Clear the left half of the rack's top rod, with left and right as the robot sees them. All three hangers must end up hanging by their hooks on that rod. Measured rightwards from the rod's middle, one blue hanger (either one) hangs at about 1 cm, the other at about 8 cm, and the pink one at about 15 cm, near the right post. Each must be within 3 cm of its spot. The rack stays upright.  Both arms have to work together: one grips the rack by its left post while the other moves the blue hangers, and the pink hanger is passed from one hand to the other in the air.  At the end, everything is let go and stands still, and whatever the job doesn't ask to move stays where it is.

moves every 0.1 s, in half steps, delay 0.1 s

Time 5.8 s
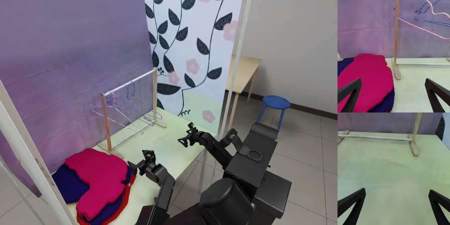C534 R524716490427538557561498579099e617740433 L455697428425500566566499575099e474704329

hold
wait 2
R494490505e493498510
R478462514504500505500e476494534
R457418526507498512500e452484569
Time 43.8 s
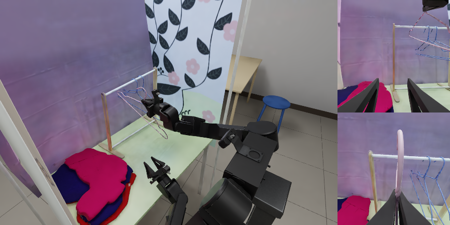C534 R468630460422496562563493578004e545676475 L475684410435457563570501572044e485715313

R571514481494494502497e524544505
R550512487e515548493
R549512498492496503497 L496498498
R560506509492498503497
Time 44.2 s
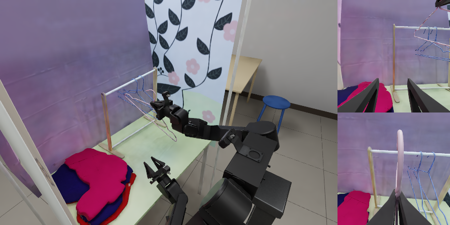C534 R479632457421497561562495579004e549682476 L475684410435457563570501572044e485715313

R575504516495498504497e529572485
R553506517e518574474
R543514523488498504497
R543500530495500504497
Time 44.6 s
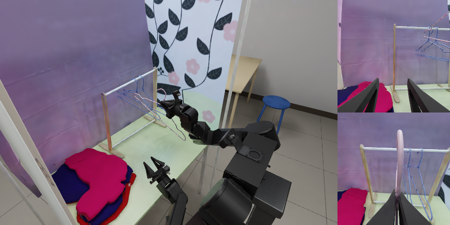C534 R491633461422498562562497578004e555692475 L474683410435457563570500572044e485715313

R558498549496504505497e541532514
R543508543e531536501
R534514542494502499497
R536508550497502500497
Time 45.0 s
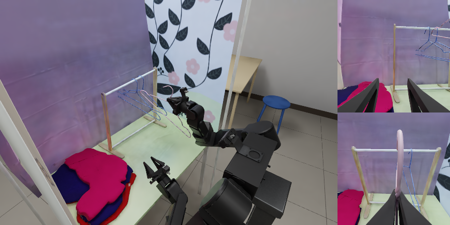C534 R499632468422497563563499578004e560696477 L474683410435457563570500572044e485715313

R548502569498508501497e554520524
R534508547497506500497e534524504
R531510544496504501497
R536508553497504500497
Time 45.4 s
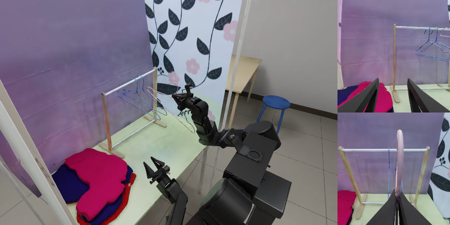C534 R506632478423497564564499577004e570698481 L474683410435457563570500572044e485715313

R548506572499510498497
R532508548499506498497
R516508551496504498497e534508509
R503510563495500496497e536504510
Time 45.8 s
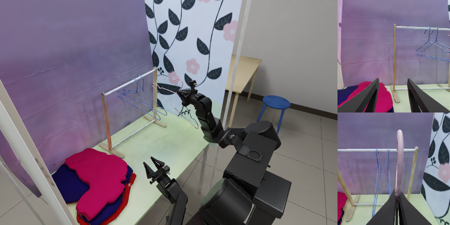C534 R513632488426497567567499574004e578698485 L474683410435457563569500572044e485715313

R506510586494504495497
R504518570492506493497
R482516562491504492497
R457516558490498490497
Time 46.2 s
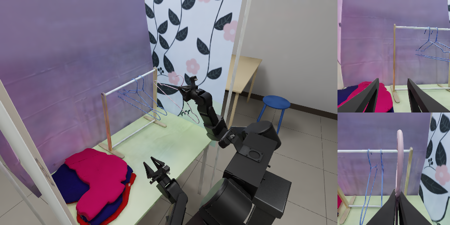C534 R514631498425498567567499575004e584697488 L474683410435457563570500572044e485715313

R451514578489500489497
R469504562491502495497
R468506560491502495497
R454506561491498492497e498468517
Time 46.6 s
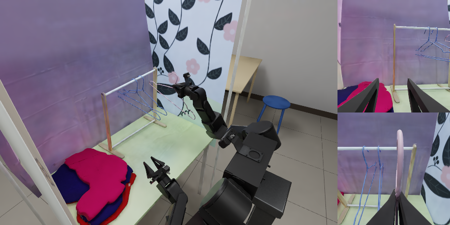C534 R505632508423505564564498577004e583694490 L474683410435457563570500572044e485715313

R448508573489498489497e492460519
R464508558493500490497
R462516552491500492497
R457514549491498492497
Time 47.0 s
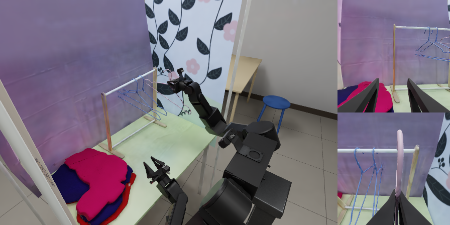C534 R499631517422509562562499578004e582689492 L474683410435457563570500572044e485715313

R458510550491500492497
R462512539492498493497
R465516530492498493497
R473516518491498495497
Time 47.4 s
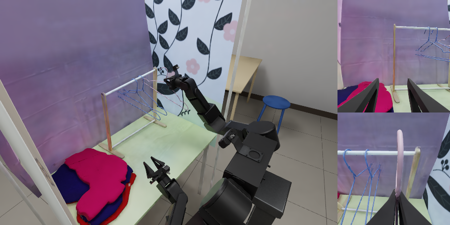C534 R493631525422513561561498579004e580685493 L474683410435457563570500572044e485715313

R474512512492496496497
R475510509495496496497
R474512512495498496497
R473512508495498496497
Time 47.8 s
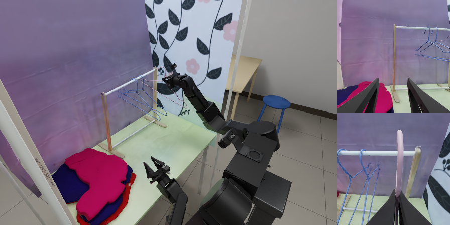C534 R491631529422516560561498579004e579682494 L474683410435457563570500572044e485715313

R472512506495498496497
R472512506495496496497
R475512504493496498497
R481512502
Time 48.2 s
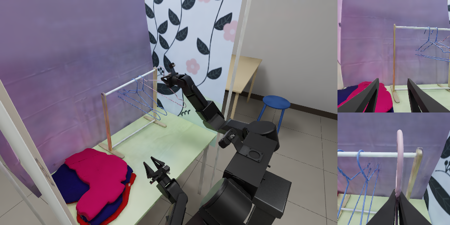C534 R489631531421517559560498580004e578681494 L474683410435457563570500572044e485715313

R483510498
R484508495
R485508497
R488508497
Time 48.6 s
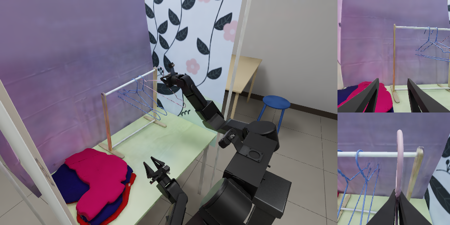C534 R488632531421519559560500580004e578681494 L474683410435457563570500572044e485715313

R494506499
R497502500
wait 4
R486500508
R471500518501498502497
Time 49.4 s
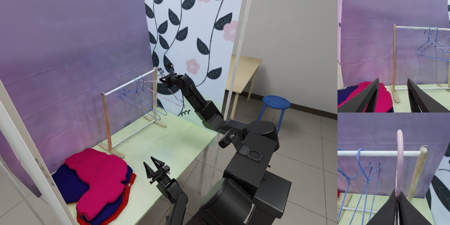C534 R486632531421519558559500580004e576680494 L474683410435457563570500572044e485715313

R452506529498494501497
R444516538
R464516532
R471528525498500497497
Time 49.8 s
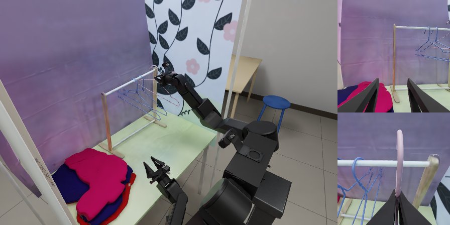C534 R478632536419517556557501582004e573677493 L474683410435457563570500572044e485715313

R471532525
R469544529
R468544524
R477540520
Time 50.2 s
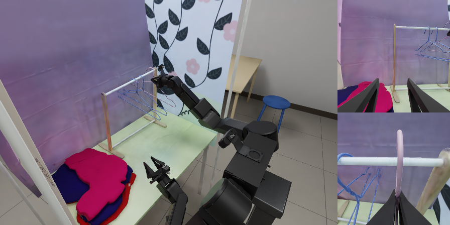C534 R472638540419517555556501583004e570676492 L474683410435457563570500572044e485715313

R484536515
R490532510
R493534508
R497524502
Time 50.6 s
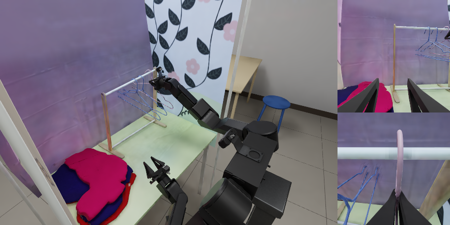C534 R469642543419517556556501583004e569676492 L474683410435457563570500572044e485715313

R498524501
R498520501499500498533
R498518501499500498533
R501520502498500497524
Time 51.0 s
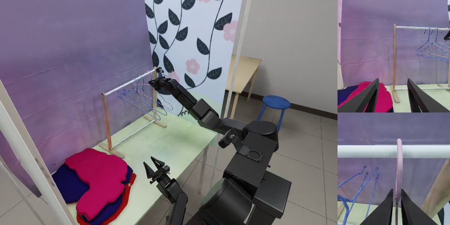C534 R468643543419516556557501582021e569676492 L474683410435457563570500572044e485715313

R501518502498500497506
R501514502
R501508502
hold
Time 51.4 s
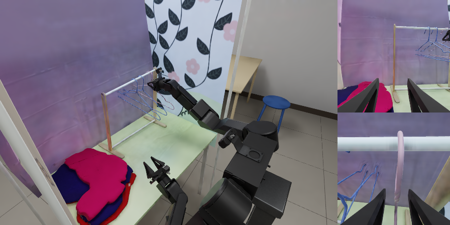C534 R468645543419517555556501583035e569677491 L474683410435457563570500572044e485715313

R512498493
R525494486
R545480470
R564462461505500504500
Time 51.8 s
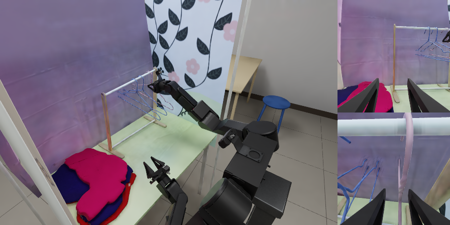C534 R469648540419522554556501583035e570679491 L474683410435457563570500572044e485715313

R555458480508500507500
R552454475508502507500
R556458465
R551456461508500507500
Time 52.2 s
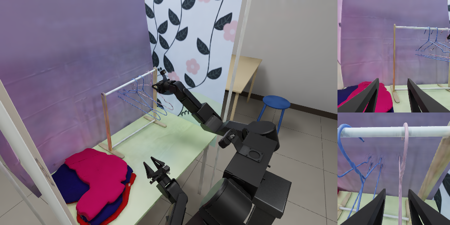C534 R477645533419522554556501583035e574683492 L474683410435457563570500572044e485715313

R548454471508500507500
R543462474
R539462478504502505500
R534466482504502505500
